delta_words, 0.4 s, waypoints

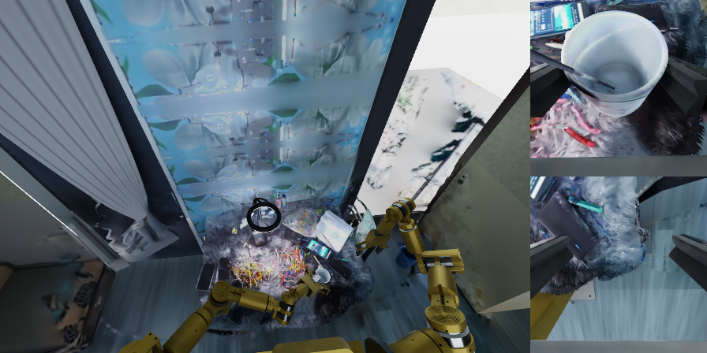R 496 1156 548, 0 100 3, 100 0 8, 91. L 262 1247 464, 53 70 47, 65 2 -76, 76. Camera 1318, -2 71 70, 100 3 0

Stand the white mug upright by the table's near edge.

R up 1 away 2 tipaway 0 L down 17 near 2 tipaway 0 close 9
